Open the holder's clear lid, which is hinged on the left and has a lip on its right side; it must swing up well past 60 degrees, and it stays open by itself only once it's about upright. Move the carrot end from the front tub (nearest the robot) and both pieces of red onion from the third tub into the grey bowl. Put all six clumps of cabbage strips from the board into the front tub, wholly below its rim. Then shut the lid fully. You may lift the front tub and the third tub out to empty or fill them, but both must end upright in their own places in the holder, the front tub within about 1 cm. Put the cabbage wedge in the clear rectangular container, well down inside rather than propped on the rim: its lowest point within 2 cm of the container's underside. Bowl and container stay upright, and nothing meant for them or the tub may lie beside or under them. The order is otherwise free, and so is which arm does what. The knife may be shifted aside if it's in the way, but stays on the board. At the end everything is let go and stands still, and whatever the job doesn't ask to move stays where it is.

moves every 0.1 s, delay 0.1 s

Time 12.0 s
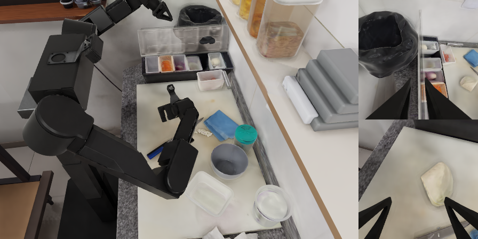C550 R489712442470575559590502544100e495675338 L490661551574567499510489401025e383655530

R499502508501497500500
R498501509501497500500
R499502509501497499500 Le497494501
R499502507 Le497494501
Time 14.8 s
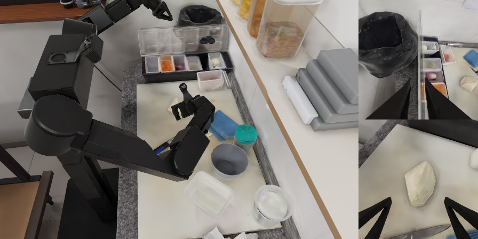C550 R503714447465574558586501551100e500668349 L490661551574567499510488401025e383653531

R502499501
R501498501
R501498501
R501498501
hold
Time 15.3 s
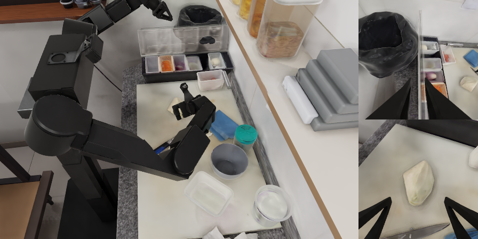C550 R503714447466574558586501551100e500668349 L490661551574567499510488401025e383653531

hold
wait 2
R495511509
R491522518
R486525520
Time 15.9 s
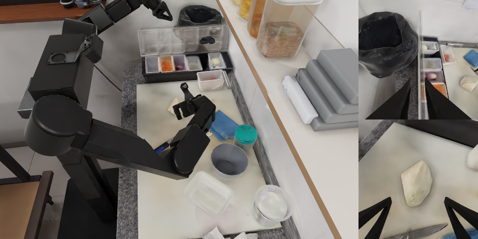C550 R504715449467574558586498551100e500668351 L490661551574567499510488401025e383653531

R484527517
R488528514
R490524510
R490518507
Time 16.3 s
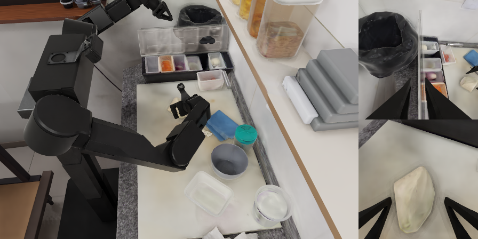C550 R500723457466573559586499551100e498671359 L490661551574567499510488401025e383653531

R494512503
R496511500
R495509499
R494508499
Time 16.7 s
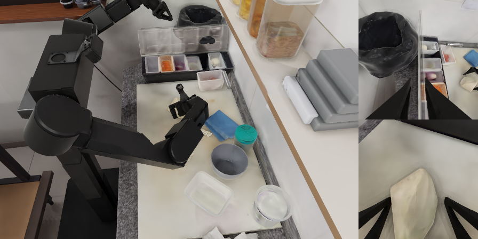C550 R499726459466573559586499550100e497672361 L490661551574567499510488401025e383653531

R495506499499500500461
R495506498499500500461
R495505498499500500476
R496505498499500501477e502498500
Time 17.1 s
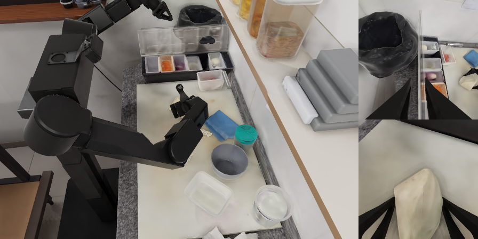C550 R499726459467573559587499550084e497672361 L490661551574567499510488401025e383653531

R496499498499500501477e503496498
R497491496498499500477
R500473489
R503456483
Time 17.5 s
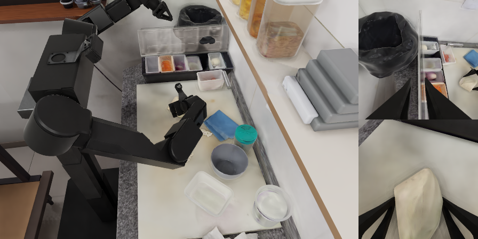C550 R496725459465574557587502550084e497671361 L490661551574567499510488401025e383653531

R509445480502499497490
R511441482503500497490
R505460491504499498490
R502482497503499498490
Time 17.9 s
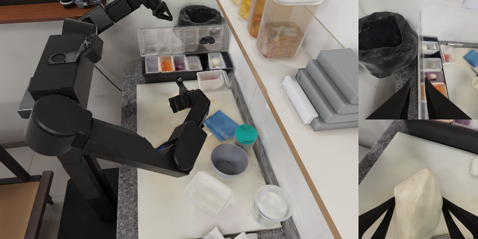C550 R498709452465575557587502550084e500667352 L490661551574567499510488401025e383653531

R501495499
R500496499
R500495499
R501495498
R502497498
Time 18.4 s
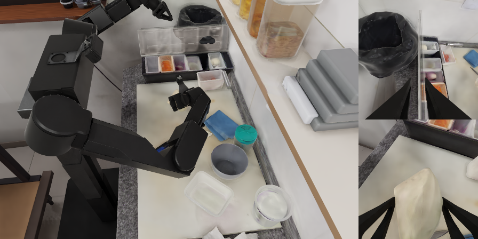C550 R498707452466574557586501551084e501666351 L490661551574567499510488401025e383653531

R502498498
R502498499
R501498501
R500498500
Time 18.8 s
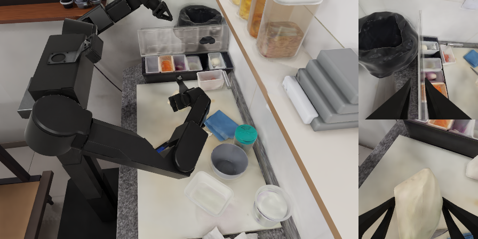C550 R498706451466574558586501550084e501666349 L490661551574567499510488401025e382653531

R500499500
R506496487502500497490 L501502495502505499500
R513495473502500493490 L503503489503509499500
R518496463502500491490 L502505489503510500500
R512498474502500493490 L501506493502507501500
R508495478503500493490 L502507495502506502500
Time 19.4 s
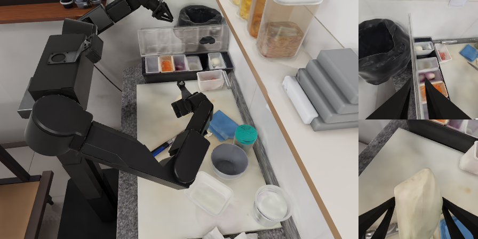C550 R503705441473575560587492549084e501665340 L491660547576565493497493400025e383653531

R507494475504498493490 L503506492503509501500
R510494467503499492490 L503506491503511501500
R511501473501501494490 L502505495502507501500
R507500475502500495490 L503505496502506501500
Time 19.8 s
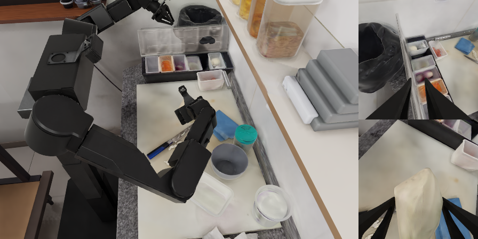C550 R509702430481575563585481549084e499664329 L492662542575565486483497401025e383651532

R507498475503499494490 L503505492503509500500
R510496468503499493490 L503505491504510501500
R511500473501501494490e488505477 L503503496503506501500
R508500475502501494490e487507478 L504502496503507500500
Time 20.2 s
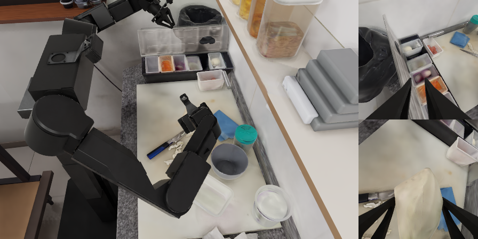C550 R513700419487575565582471549084e496664318 L492664538572566479471501404025e384649533

R506499475504500494490 L504503493503509500500
R510497467503500493490 L504505494504509501500
R512499472501501494490 L503502497503507500500
R508499476502500495490 L503503498503507500500
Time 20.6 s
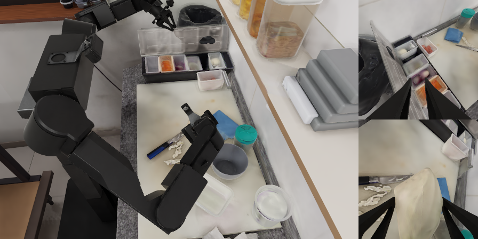C550 R518699408495573568579461547084e491665308 L493665534570566472458505409025e387646534

R507500474503499493490 L504504495503509500500
R509500466502501493490 L504506495504509501500
R508502470500502495490 L503503499504506501500
R506501474501500494490 L503504499503506501500
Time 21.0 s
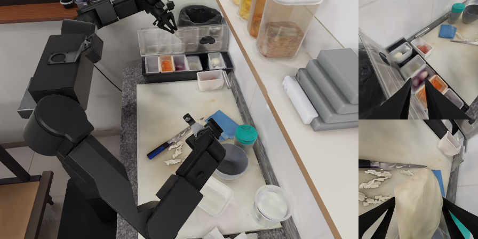C550 R522697397502570571575452546084e486663299 L494666530566566465446509416025e390643536

R505502473503499493490 L503505496504509500500
R506503465503500493490 L503506496505510500500
R507505469500502495490 L503503500503506500500
R504504473497499500490 L503505499504507501500
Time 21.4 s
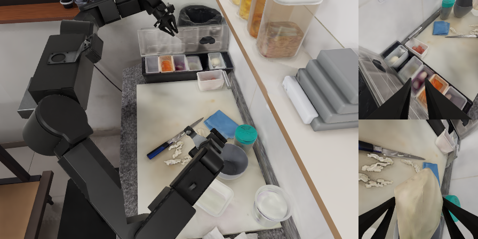C550 R525697385508567573569443544084e480660291 L495668527562567459436514425025e393640537

R503503473495496504490 L503507496505512500500
R508504472493498503490 L504505496504510500500
R514505464490499505490 L505506499504509500500
R509508462487496510490 L504509496506514500500
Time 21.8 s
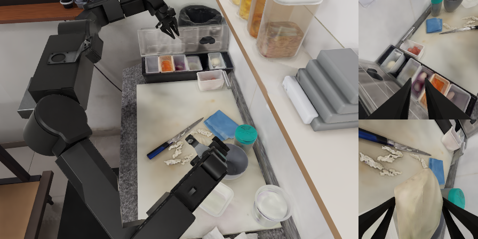C550 R525697376500571570569449552084e479654287 L496670523555569454424519437025e398639538

R511506473490498506490 L506507498502509499500
R510506472491499507490 L507510494500508499500
R505510464488496511490 L503518493503513501500
R509508470489499507490 L507510493501510499500
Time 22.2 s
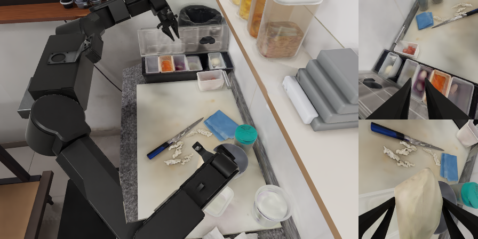C550 R526699365485579560569465563084e483645287 L496673522546573450414523455025e405642538

R509507469489499506490 L509510495503506500500
R503511464488496510490e515466510 L505515496508508503500e514492502
R506509469489498507490e513470509 L507510493504507502500e511488503
R507509466488498507490 L501508492508505505500
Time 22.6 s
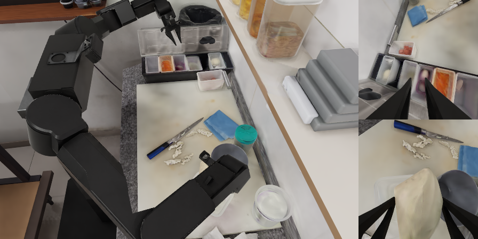C550 R527702353473584547569483571084e489634290 L499678520540577449409524466025e411644537

R503511465487496510490 L501510498515503507500
R506510471488498507490 L499508496511503506500
R505505490495499502490 L501511495512503506500
R504502499 L501516497516504508500
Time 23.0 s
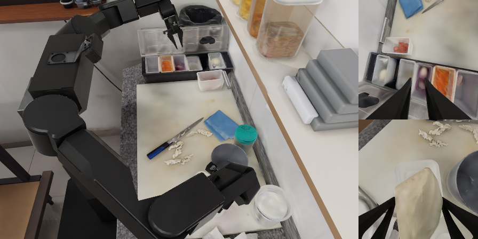C550 R528704341462586535567500574084e492626293 L500683519531586460406521472025e416639538

R502501500 L502516496517505509500e519484500
R502501500 L503518495516505509500e522486499
R502501500 L501521496516505510496
R503501500e504494505 L503522497516505509500
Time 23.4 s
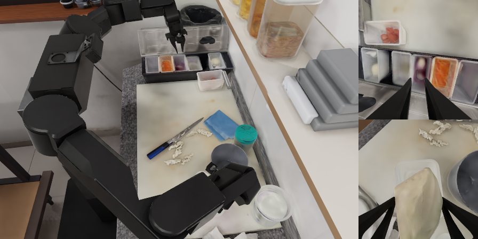C550 R528705341462586535567500574084e493626294 L500690520518597483403515479024e423634538

R502500501e504493505 L505523494514506509500
L506521493511505507500
L505516497509503506500
L504513500508502505500e517497496
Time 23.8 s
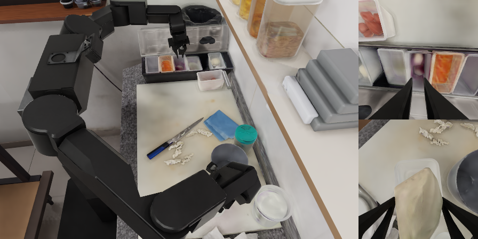C550 R528705341462586533566500575084e493624295 L500698521506600502401507487021e430635536

L505510499506501503500
L504509502506502503500
L503509500505502503500
L505509500505501503500
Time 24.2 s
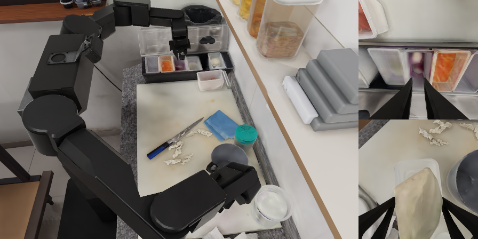C550 R528705341462586534566500575084e493624295 L500701522502599511401503489021e434634536

L505508500505501503500
L505507500504501502500e513494497
L504504498e509494498
L503500499
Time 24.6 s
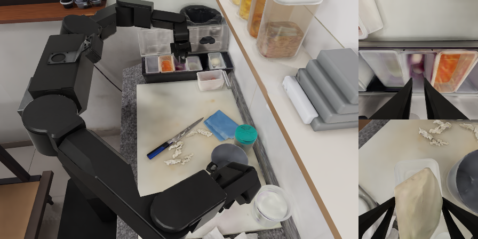C550 R528704341462586534566500575084e493624295 L501704522499599517401500490021e437634535

L503500498
L502500497
L502501497
L502500498
L503500498
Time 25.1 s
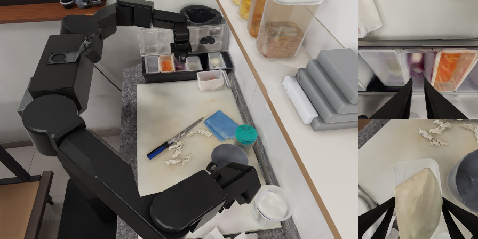C550 R528704342462586534566500575084e493624295 L501704522498598517400500490021e437633534

L503500498
L502500498
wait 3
R493507507500499500490 L499515499
R485514515500498500490 L498530499
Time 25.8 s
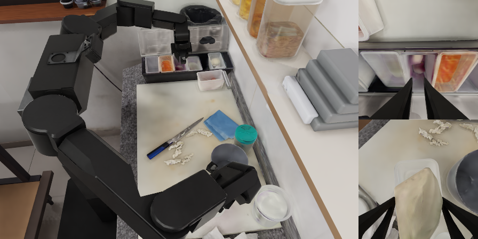C550 R529705341463587533567500574084e493625295 L502705522499598518400501491021e438634534

R482515516501497502490 L494532494
R484521512501497503490 L496524496
R493524505 L499517501
R495523502 L500513500499498501514e504501499
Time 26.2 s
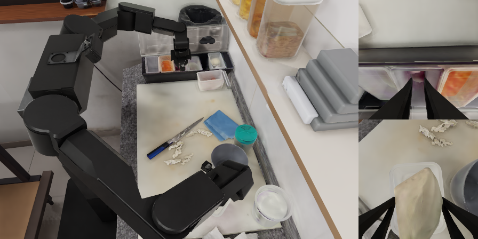C550 R525711345462587532565500576084e494629295 L501714521499598518400501492021e439639533

R496521500 L497511499499499502514e504498499
R499515499 L498505501500500501537
R498512499 L500502502501499500531
R497509499 L499501502501499500517
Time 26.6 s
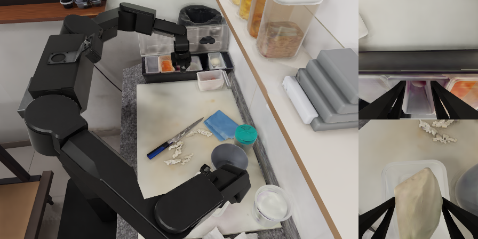C550 R525716346462586533565500576084e494632297 L501717521499599517400500490048e440639533

R497507499 L499501501500500500514
R498504499500500500514 L498491501500500501514
R497504499500500500510 L498481501500500501514
R497503499500500501508e501498501 L501468504501500499514
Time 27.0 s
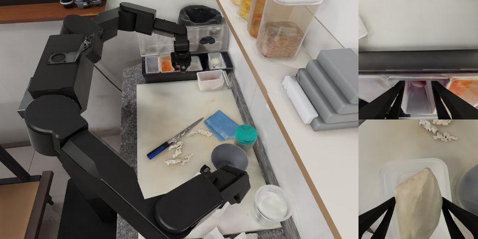C550 R525717346462586533565500576089e494633297 L501716520497599517400499490050e440638533

R496504498e501498501 L499462505501499499514e494473505
R497504497 L496465508502500499514e491473506
R499501497499500500488 L495465509502500499514
R498500498499500500488 L495465503500500500514
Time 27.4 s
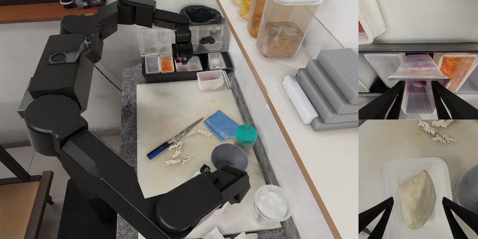C550 R525717347462586534565499576089e495632297 L502703520498599516401500490050e440630534

R499499499500500500494 L496466504501500499514
R499488500 L496481505501500499514
R500478499 L494495505501500500514
R500500500500500500500 L500500500500500500514
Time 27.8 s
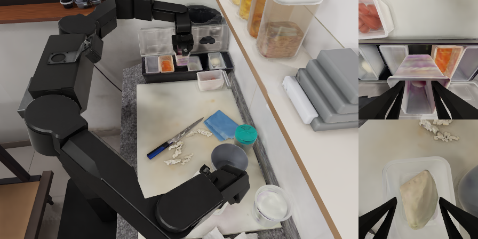C550 R524716346461586532565501576079e495632297 L503693520499599516401500490050e439624535

R500500500 L500500500500500500514
R495502499 L499500501500500500514
R499497501 L499500500500500500514
R500497501 L499500501500500500514
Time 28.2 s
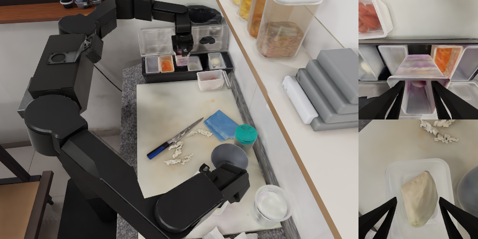C550 R524716346461587532565501576079e494631297 L502693520499599516401500490050e439624534

R500497501 L499500501500500500514
R500484501 L499499501500500500514
R501470501502500500500 L499500501500500500514
R504460500502499499500 L499500501500500500514
R502461498502500499500 L499500501500500500514
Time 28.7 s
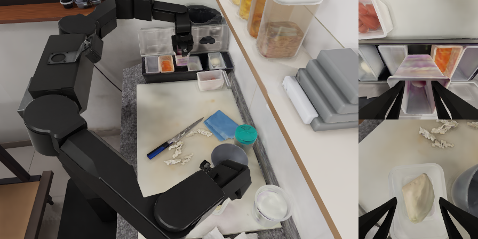C550 R524709347461586532565501576079e494628296 L502693520498599516400500490050e439624534

R500478498 L499500501500500500514
R498492499 L499500500500500500514
R498498499 L499500500500500500514
R498499499 L500500500500500500514
